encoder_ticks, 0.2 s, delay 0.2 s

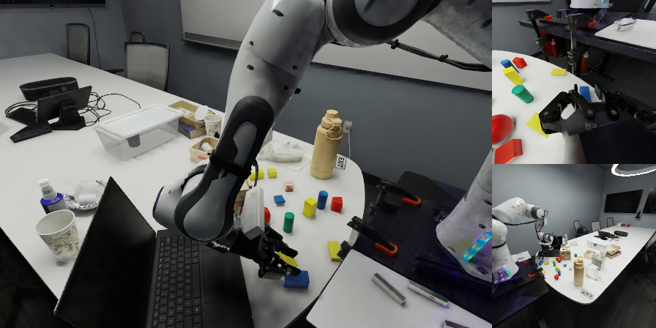R joints 26 62 9 -95 -11 96 4, 293 204 73, -68 -53 -50, -62 79 1, 47. Camera 120 598 609, 54 -65 -54, -76 -65 2
2348,2752,2154,962,1927,3135,2090,47

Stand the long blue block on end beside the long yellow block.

2362,2754,2142,961,1942,3143,2093,47
